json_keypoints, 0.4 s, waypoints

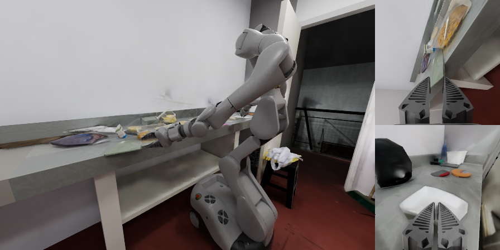R 478 -732 26, 50 -69 -52, -81 -59 0, 11. L 259 664 52, 83 43 -36, -16 -43 -89, 42. Camera -410 910 300, 76 -61 -22, -63 -78 0
{"right": {"points": [417.7, -649.2, 88.0, 490.3, -723.5, 26.0, 465.5, -741.5, 26.1]}, "left": {"points": [159.4, 612.8, 94.8, 253.8, 650.7, 23.9, 263.8, 677.9, 79.2]}}

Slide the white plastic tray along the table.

{"right": {"points": [376.0, -638.1, 81.8, 448.1, -711.5, 18.1, 422.1, -730.3, 18.3]}, "left": {"points": [159.3, 612.3, 94.2, 253.8, 650.0, 22.9, 263.8, 678.0, 79.7]}}
